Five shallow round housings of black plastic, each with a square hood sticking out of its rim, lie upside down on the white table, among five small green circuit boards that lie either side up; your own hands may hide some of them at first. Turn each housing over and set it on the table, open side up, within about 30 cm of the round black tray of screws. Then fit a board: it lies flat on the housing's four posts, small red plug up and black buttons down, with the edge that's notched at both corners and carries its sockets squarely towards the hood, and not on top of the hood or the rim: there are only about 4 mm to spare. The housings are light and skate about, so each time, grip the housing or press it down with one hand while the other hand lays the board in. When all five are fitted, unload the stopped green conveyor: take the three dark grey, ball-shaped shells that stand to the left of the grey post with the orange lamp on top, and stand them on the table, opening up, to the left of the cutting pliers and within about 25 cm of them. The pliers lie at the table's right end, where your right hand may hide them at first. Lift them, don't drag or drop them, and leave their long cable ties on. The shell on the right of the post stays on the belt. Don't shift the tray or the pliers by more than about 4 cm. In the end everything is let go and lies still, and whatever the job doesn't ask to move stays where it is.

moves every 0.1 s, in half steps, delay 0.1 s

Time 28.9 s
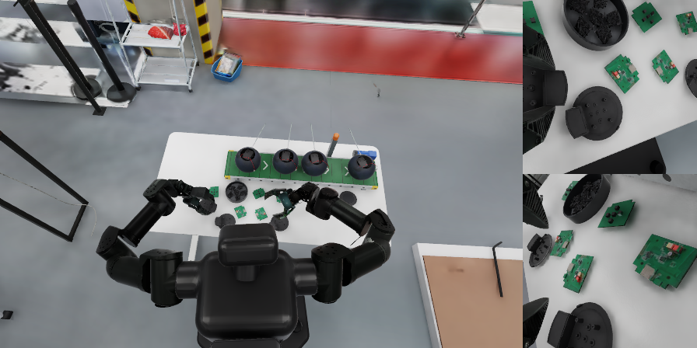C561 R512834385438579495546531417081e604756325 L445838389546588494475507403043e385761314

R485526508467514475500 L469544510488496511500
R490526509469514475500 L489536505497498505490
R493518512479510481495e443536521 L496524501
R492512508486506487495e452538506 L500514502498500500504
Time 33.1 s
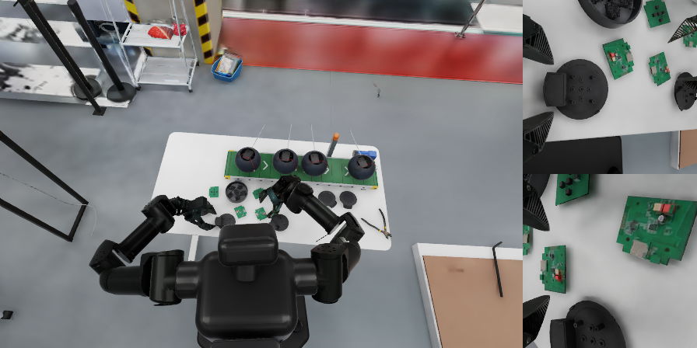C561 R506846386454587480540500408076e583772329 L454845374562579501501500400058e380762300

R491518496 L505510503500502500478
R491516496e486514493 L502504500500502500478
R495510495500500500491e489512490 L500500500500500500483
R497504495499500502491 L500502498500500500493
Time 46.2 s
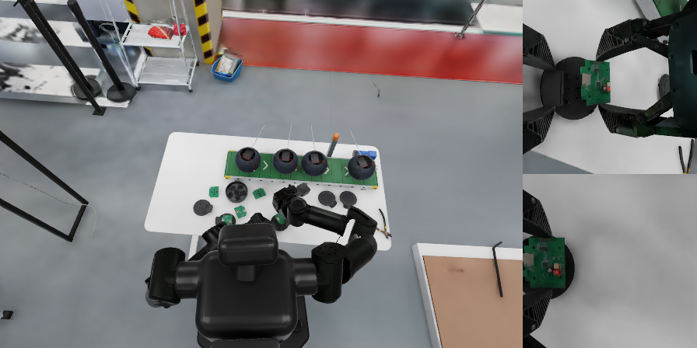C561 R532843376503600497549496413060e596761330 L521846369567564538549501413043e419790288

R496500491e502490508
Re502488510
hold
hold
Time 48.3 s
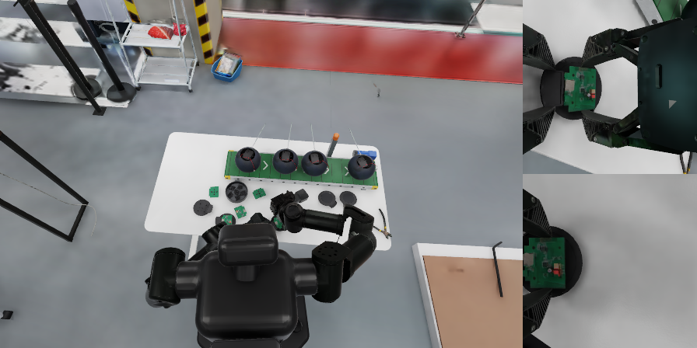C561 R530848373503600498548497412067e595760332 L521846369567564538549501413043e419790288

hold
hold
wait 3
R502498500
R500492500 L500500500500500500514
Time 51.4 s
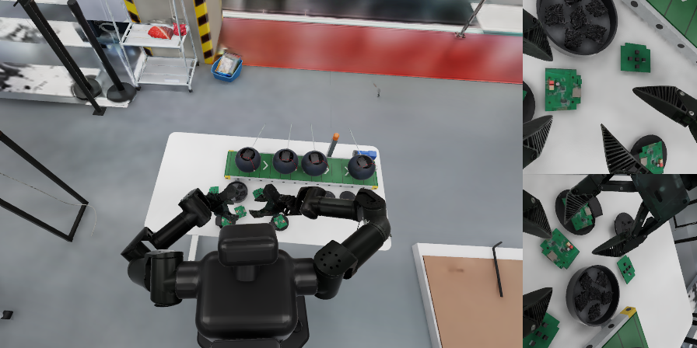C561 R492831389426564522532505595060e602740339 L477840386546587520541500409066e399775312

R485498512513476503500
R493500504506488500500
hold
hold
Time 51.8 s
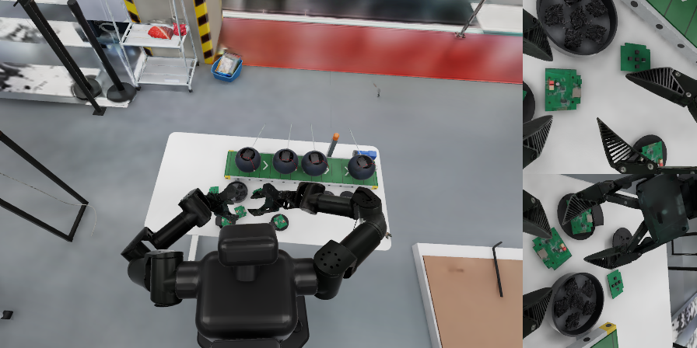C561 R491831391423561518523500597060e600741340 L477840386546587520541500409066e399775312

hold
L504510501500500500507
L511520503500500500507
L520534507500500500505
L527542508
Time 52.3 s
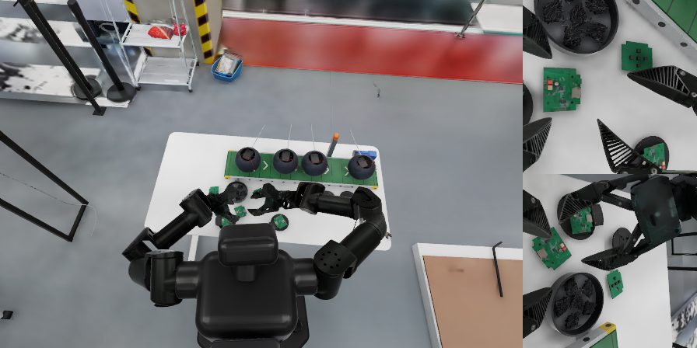C561 R490831391423561518523500597060e600741340 L479844387546587520540500409072e400776313

L520534507
L514524505
L507510504502500501480
L504502501502500500480
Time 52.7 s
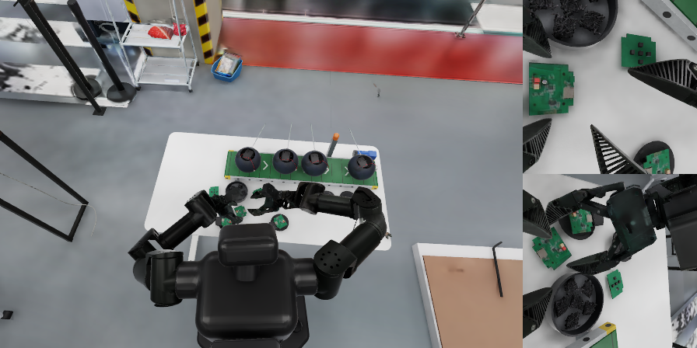C561 R490831391423561518523500597060e600741340 L481849388545587520540500409068e403778313

L502498501500500500485
L502502500500498500493
L502502500500498500493
L502502500500500500493
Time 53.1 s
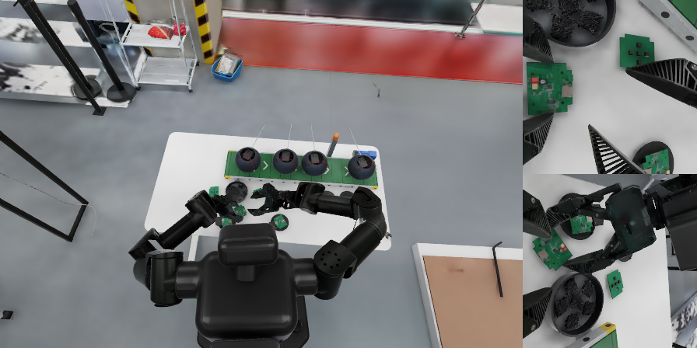C561 R490831391423561518523500597060e600741340 L482849388546587521541500409060e403778313

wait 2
L496488501
L492474500500502500490
R481504499 L464458505500514500490
R465506499 L435450513500524500490
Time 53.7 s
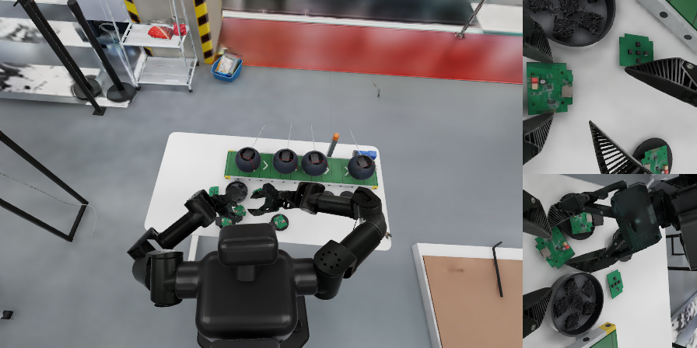C561 R489831391423562518523499597060e598742341 L480845387547586517536498407060e399774314

R431512497 L396466522500534502504
R408516497 L379484519500542502500
R388516491 L361498521499542504490
R385520494 L361500521499542504490
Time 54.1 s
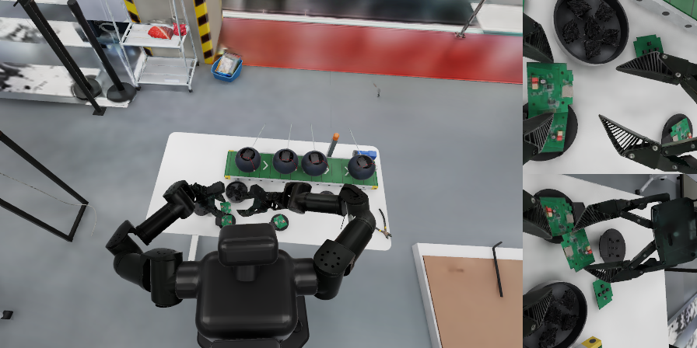C561 R472834390423562518523499597060e587747346 L457840389550586501506498400060e388762317

R387520494e415550516 L367502522499540502504
R393518494e418548509 L373502520499538502500
R420510496 L406502518499526502490
R448508497 L440500515500516502490
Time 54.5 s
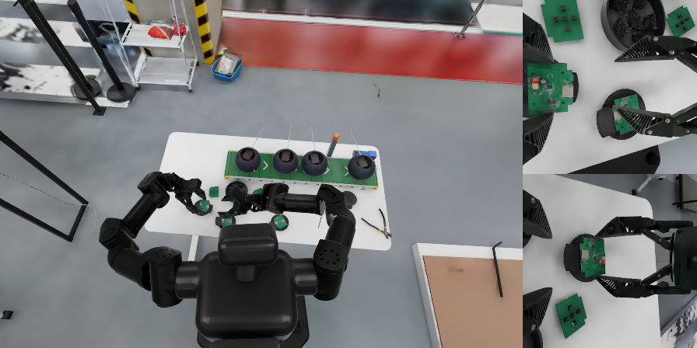C561 R451837389423561518522499598060e573754350 L433840392547587486478496402060e385757321

R480508501 L477500508500510500504
R494504500 L495500503
R503502503 L504500501500500500490
hold
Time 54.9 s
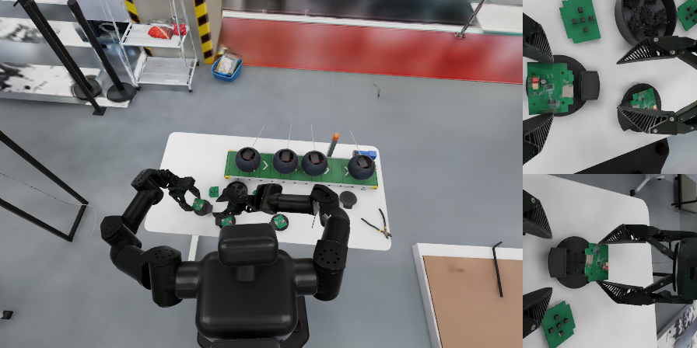C561 R448838389423561518522499598060e569756351 L430840393547587484475496403060e387756323

L502500500500500500504
hold
L502500500500500500490
hold
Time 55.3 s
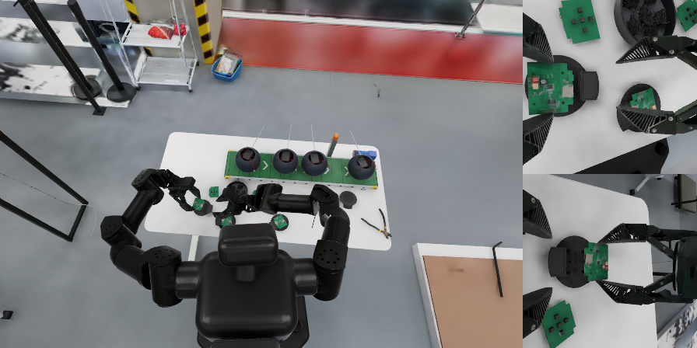C561 R448838389423561518522499597060e568756350 L430840393547587484475496403060e387756323

R492512500 L500500500500500500504
R486524502
R473534501 L500500500500500500490
R468542502
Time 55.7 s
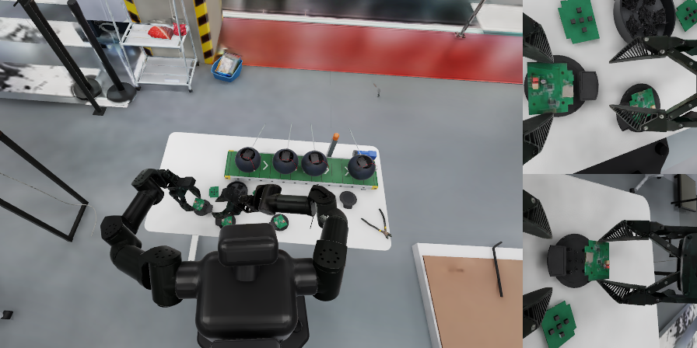C561 R446842390423561518523500597060e565758350 L430840393547587484475496403060e387756323

R473534501500500500494 L500500500500500500504
R483522498500500500494
R494510500500500500477 L500500500500500500490
R497502497500500500479
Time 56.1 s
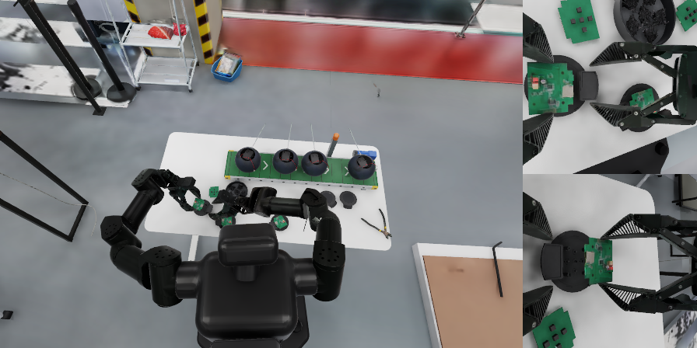C561 R442846391423561518523500597051e559761349 L430840393547587484475496403060e387756323

R500500498500498500485 L500500500500500500504
R500500498500498500493
R500500500502500500492 L500500500500500500490
R498500500502500500492
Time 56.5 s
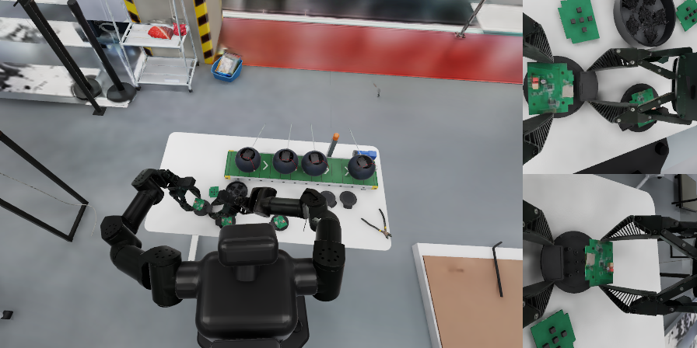C561 R442846390423561518523500597043e559761349 L430840393547587484475496403060e387756323

L500500500500500500504
hold
L500500500500500500490
hold
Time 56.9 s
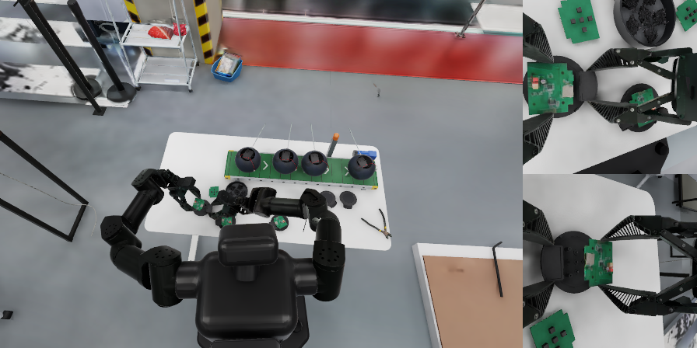C561 R442846390423561518523500597043e559761349 L430840393547587484475496403060e387756323

L502508500502500501504
L506514499503498503500
L509520496506496507490
L511526495506496509490
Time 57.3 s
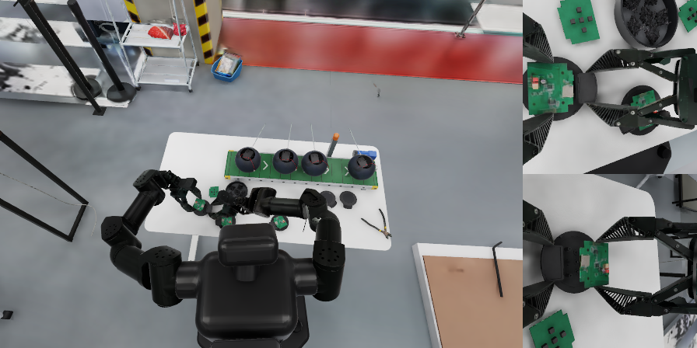C561 R442846390423561518523500597043e559761349 L431842394545589488477499403060e386757322

L510524491503498505504
L509518494502498501500
L503512497500498502490
L501508498
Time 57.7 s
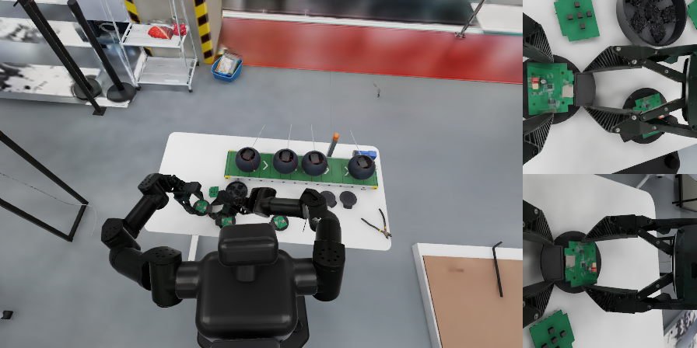C561 R441846390423561518523500597043e559761349 L432846393542590490478500402060e386758320

L502504500500500500504
L504502499
L502500500500500500490
hold
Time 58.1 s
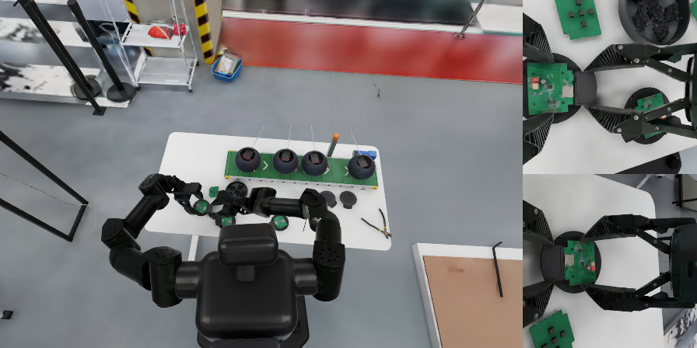C561 R441846390423561518523500597043e559761349 L432846393542590490478500402060e386758320

L502500500500500500514
L502500500500500500513
L502502500500500500510
hold
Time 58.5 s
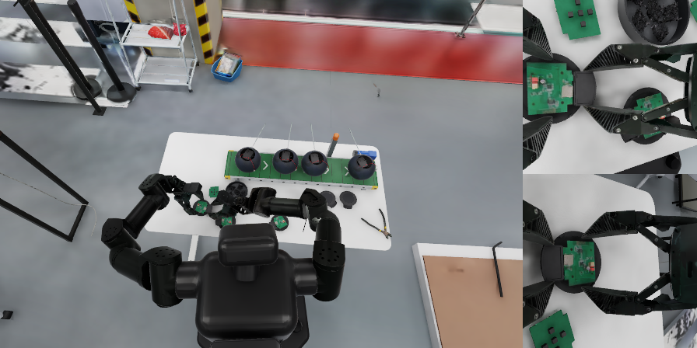C561 R441846390423561518523500597043e559761349 L433846392542590490478500402071e386758320

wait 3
L500498500
hold
R500500500500500500514 L498492500
L496486501
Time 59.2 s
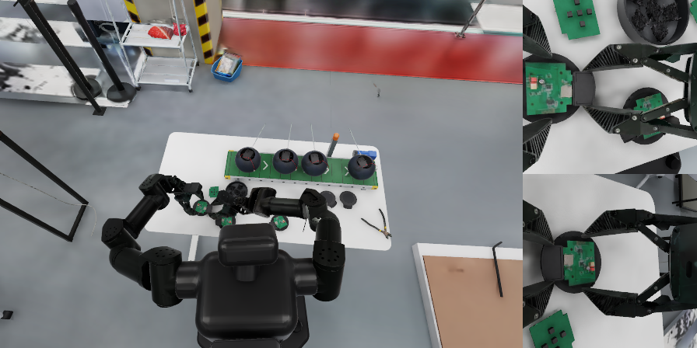C561 R441846390423561518523500597045e559761349 L433846392542590490478500402071e386757320

R502498500500500500511 L494476501
R504496499 L495470503500498498500
R514484498 L516464498495492489500
R527474499498502499500 L535464491489484482500
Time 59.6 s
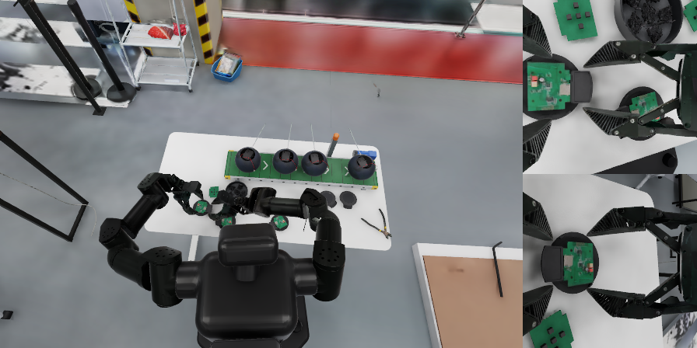C561 R442845390423561518522499597056e562760349 L434841392545588490481498402071e385757319

R559472504497506497508 L555466482481478476500
R582472506497508497508 L570466476478472471500
R610488511496512493512e592486479 L578466476477470467500
R621496512496514491508e593488470 L582466473477472467500
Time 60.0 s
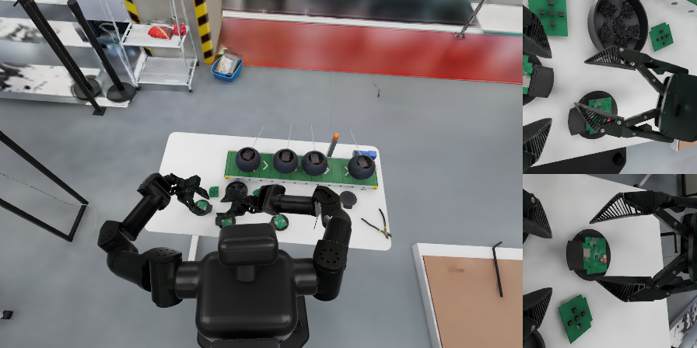C561 R459841391427565521528500596064e575755348 L448834388565575488499485401071e384759316

R627500513494516493510 L580466475477472467495
R627500513494516493507 L582464475477472467495
R629502512494514491510 L580466475475470467495
R629500512494514491508 L580466473475470467500
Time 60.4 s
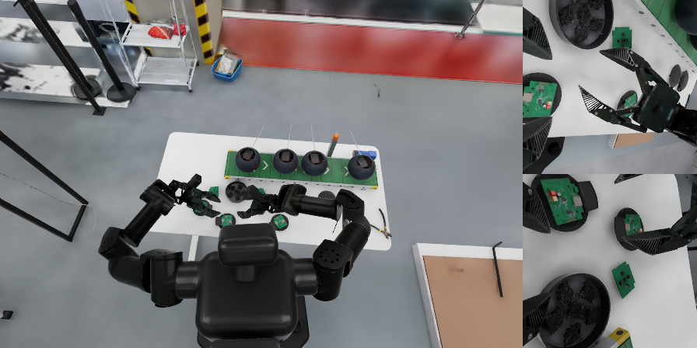C561 R485842394433570525538502593074e592751341 L465827383583555493515466407067e385763310

R632500514495516489511 L580466473477470467500
R629502512495516489508e564480451 L580464473477472467500e520542449
R627500511494514491507e557482448 L579464471475472467500e525544446
R627500513494516493500 L580464475477470465500
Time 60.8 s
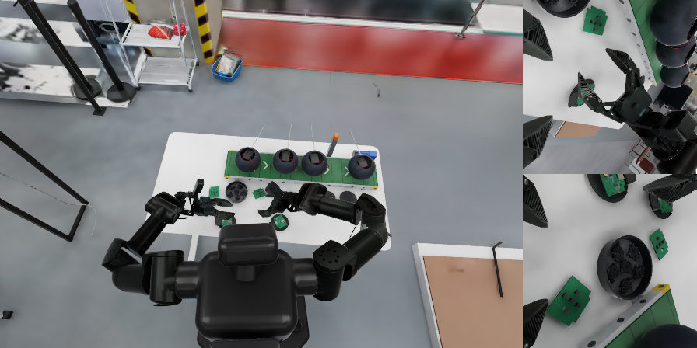C561 R512842396442576529547503588085e605745333 L482820378594533506524445420066e389771301

R630502514496516491500 L578466474477470465495
R629502510494516491500 L579466471475470465495
R629500512494516491500 L577464472475470467500
R632502516495516489500 L578462474477470467500
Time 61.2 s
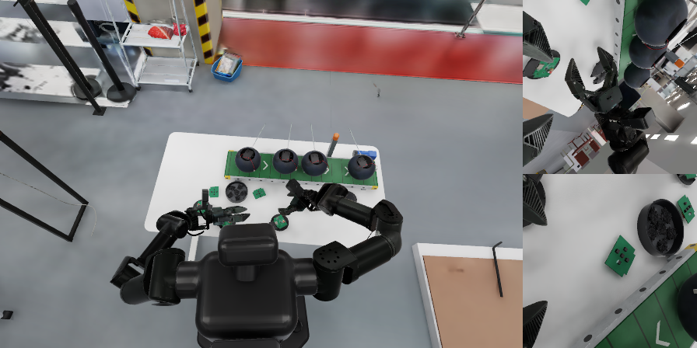C561 R538843398450581531557503582086e613740325 L499813373596512524525426437062e397779288

R632500516495516489506 L580462473477470465500
R632500516496516491506e524488463 L580464473477470465500
R634502515496516491507e518492466 L577464472475470465500
R633504511496516491505 L579464471474472463500
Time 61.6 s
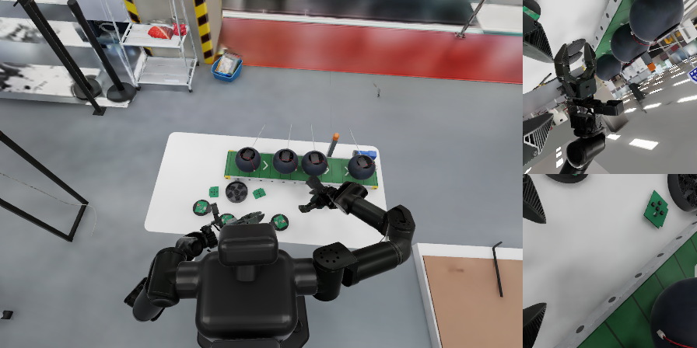C561 R565843402459585533566502576092e618736319 L515805369589494545517412456061e412785272

R627504511495514489500 L577466472477472465500
R621502512496514491500 L574468475477474469500
R588498513497512495500 L554478478482482478500
R564498508499508494500 L535484485488488485500
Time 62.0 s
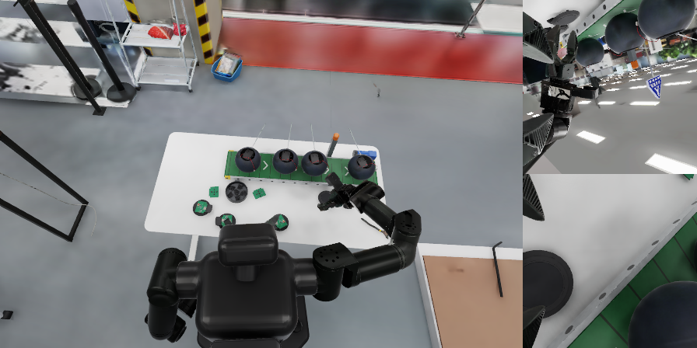C561 R588844404468589533572500569094e620734316 L530799365577484562503404471061e427787259

R528498505 L515494494494492493500e503500497
R511498501 L505498497e488502509
L501502498
hold
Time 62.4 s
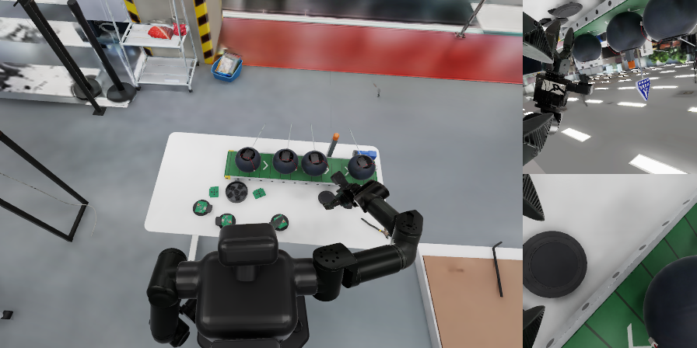C561 R591844404469589534573499568094e620734315 L531798364574484565501403474061e430787257

hold
hold
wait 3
R497508505
R494518508
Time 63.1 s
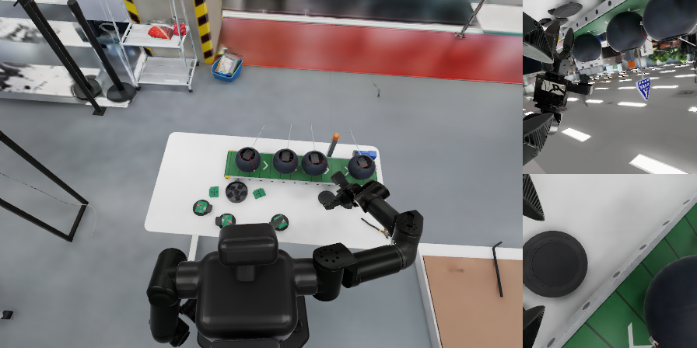C561 R591844405469589534573499568094e619735316 L531798364574484565501403474061e430787257

R486534512
R485546514
R488540509
R495528503
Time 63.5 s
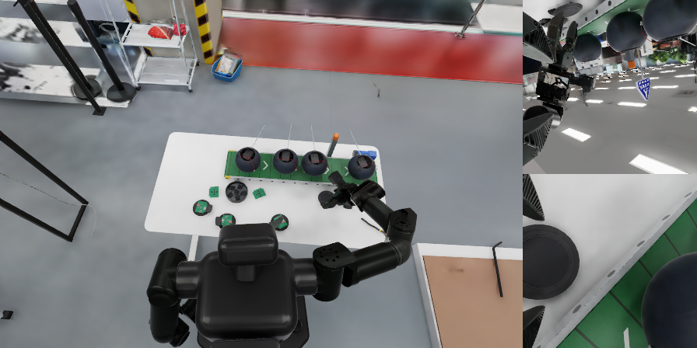C561 R589850408469589534573499568094e617738319 L531798364574484565501403474061e430787257

R500514500498500500487
R499506496498500500487
R500504498500500500489
R500504498500500500493
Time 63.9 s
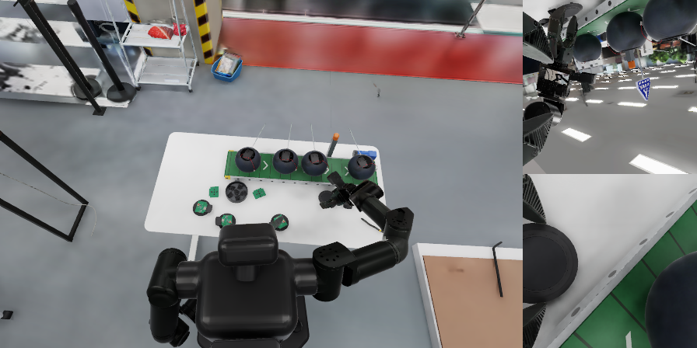C561 R589851408469589534573500568089e616739321 L531798364574484565501403474061e430787257

R499504496498500499493
R499504496498500499493
R499504496
R499504496
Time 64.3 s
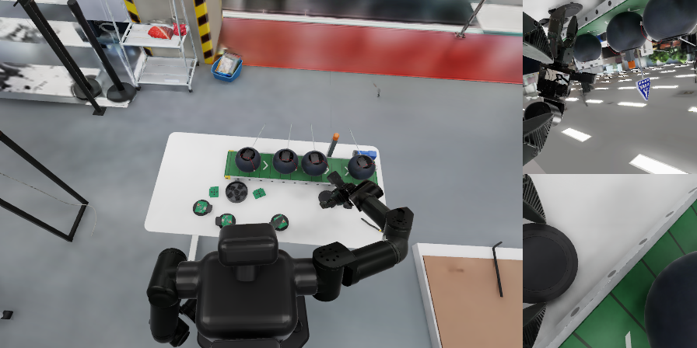C561 R589851408469589534573500568089e616739320 L531798364574484565501403474061e430787257

R500504498
R500504498
R497490497500500502490 L503498503
R495476495499500504490 L506498507
R479450489497506519490 L514496513e493510529
R463426493496510534490 L520494515e491512535
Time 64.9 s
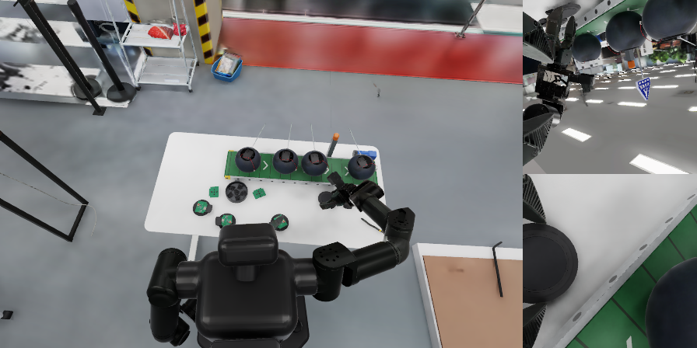C561 R586848406464587532574506567089e617737318 L532798366574484565501403474061e430787259

R451420488493514547490 L519496510
R440420482492516558490 L514498507
R440424474490518558490 L505500505
R441428472488518559490 L503498503e485504520
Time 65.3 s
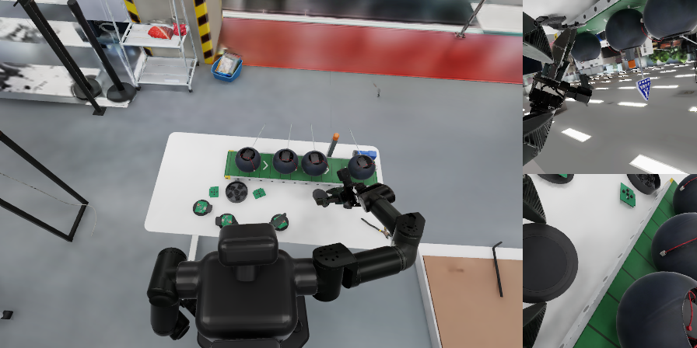C561 R572831401435569533572541557089e621734313 L535797367574484565501404474061e429789263

R437426473489516561490 Le479504522
R437428473488516559490 L505500497
R437428473490518558490 L503500497
R435428471490518558490
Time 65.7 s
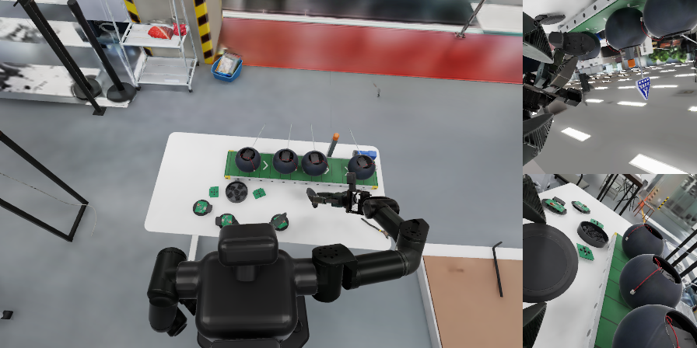C561 R558814397415536539551574544089e622734308 L535797367575484564501403474061e427789266

R436432467486516559490 Le486502516
R434430467487514561490 Le482502519
R438434468490514556490 L503500497
R438438468489514554490
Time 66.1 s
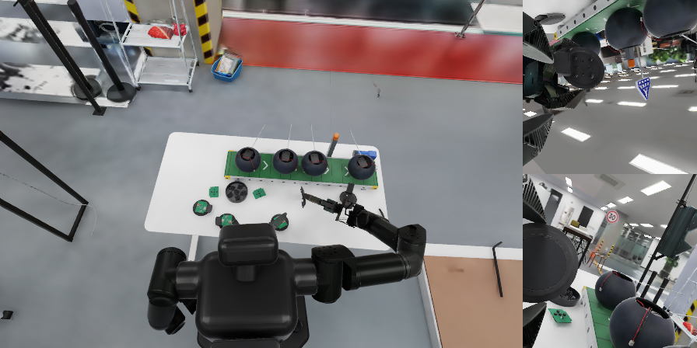C561 R545799391412501548519592533089e623736305 L535797367574483565501403474061e425789267

R450454476490510542490e497524486
R464470482494504526490e497520488
R486482495499504513490 Le487500514
R496492499 Le489500513
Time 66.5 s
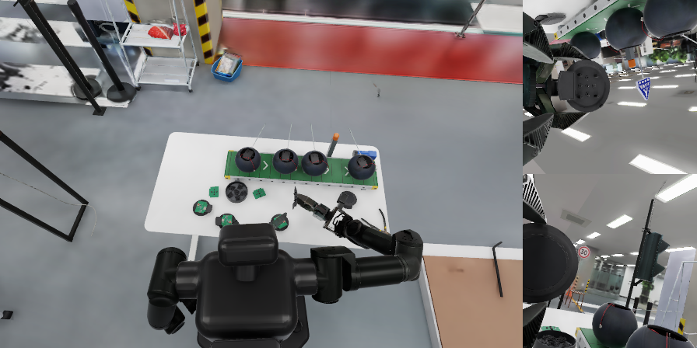C561 R538792387416484553500596528089e622739303 L535797367574484565501403474061e425789267

R500494502
R500494502
R501496504
R501496504
R500496502
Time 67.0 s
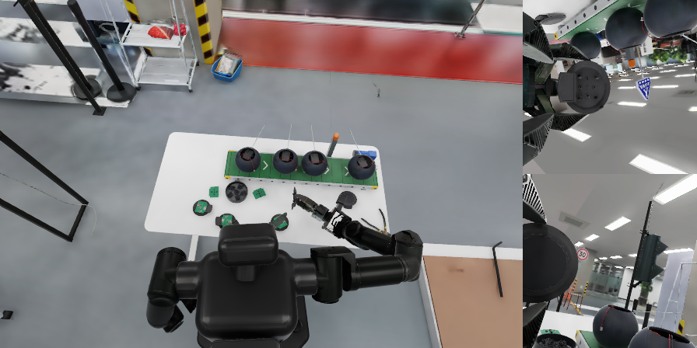C561 R538792387417484553499596528089e622739303 L535797367574484565501403474061e424789269

hold
hold
L508500508
L517498516500502500500
L530490527
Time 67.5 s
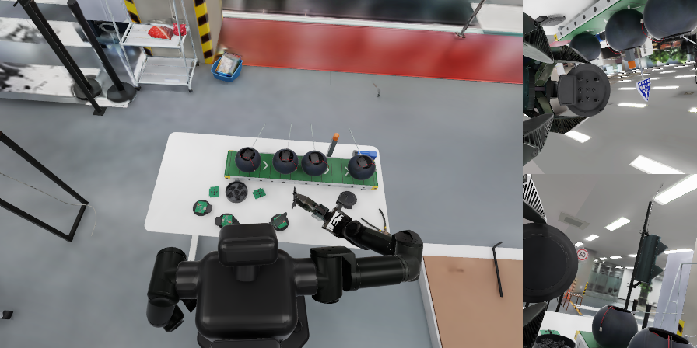C561 R538792387417484553499596528089e622739303 L537797369575484564502403474061e425790271

L538486536502504500500
L534486528502504500494e516510546
L522490521502500500494e506506538
L512496505502500500476
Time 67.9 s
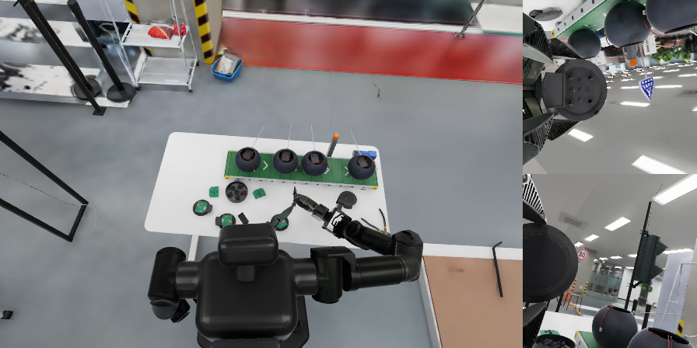C561 R538792387417484553499596528089e622739303 L542795375576483563501404473057e428792277

L504500499502502500479
L502498500500502500485
L500502500500500500493
L500502500500500500493
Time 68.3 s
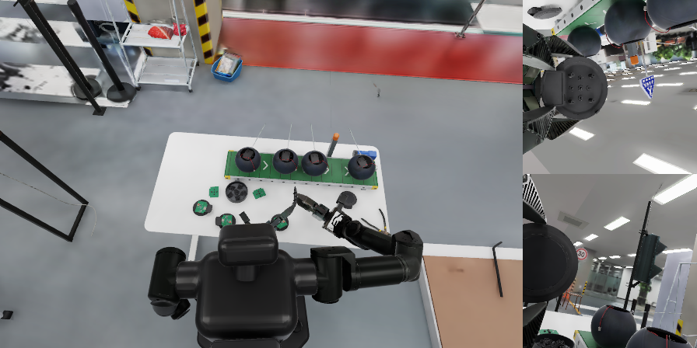C561 R538792387417484553500596528089e622739303 L543795375576483563501404473043e428792279

L500502500500500500493
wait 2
R500500500500498500514
hold
R507500496500500502505 L496500501
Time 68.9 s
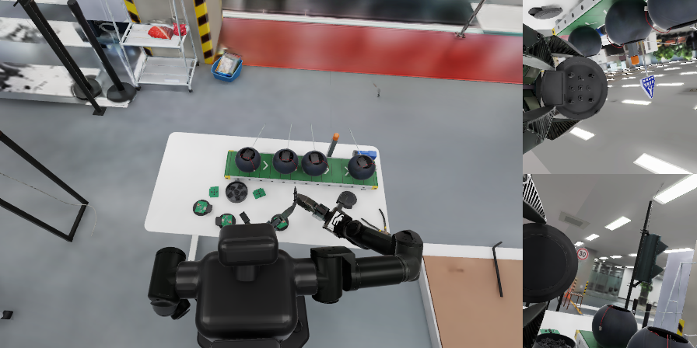C561 R538792387416484552499596528092e622739303 L543796374576483562501404473043e427792279

R515504492 L493500504
R540518488498502492500 L480514509505504513490e461494533
R562530484494504483500 L467526517513510526490e438490549
R583544501490508468500 L453542535523518542490
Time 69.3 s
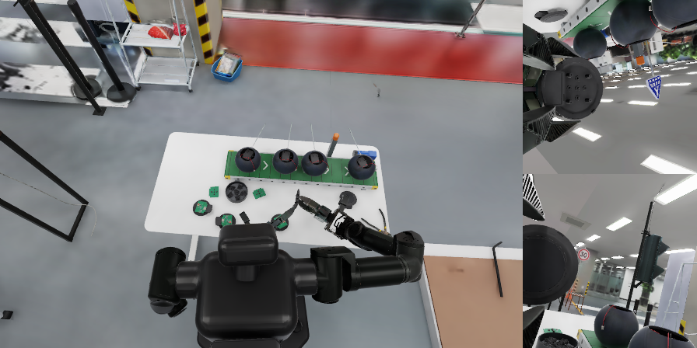C561 R544793385416487553503596527094e623736301 L540799375580488559508405469043e422790284

R584556512487508458500 L460544529527526549504
R588554521488510452500 L454544539532526552500
R587552527487510450500 L459544535532528554490
R586548528488508452500 L459550535531530556490
